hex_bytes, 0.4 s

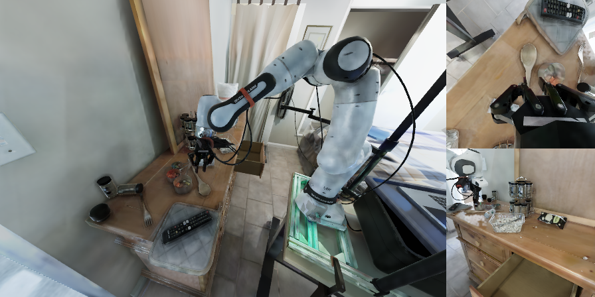R -92 440 486, -11 95 -29, -83 -25 -49, 36. Camera 801, 2 54 84, 100 -4 0

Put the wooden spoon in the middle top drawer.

8018078027F9814804983
